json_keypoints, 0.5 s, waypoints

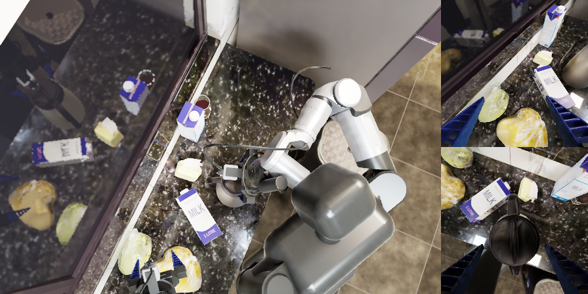R 277 63 274, 28 31 -91, 75 -66 1, 103. L 240 419 285, 75 -29 -59, -39 -92 -4, 103. Camera 159 244 1541, 18 -15 -97, -61 -79 1
{"right": {"points": [242.5, 25.8, 383.0, 230.6, 104.0, 273.8, 322.6, 22.6, 274.6]}, "left": {"points": [150.2, 453.4, 356.6, 216.5, 361.7, 283.1, 264.2, 475.5, 287.7]}}

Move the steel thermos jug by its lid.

{"right": {"points": [251.8, 20.9, 367.0, 224.5, 95.7, 258.1, 330.9, 33.4, 258.4]}}
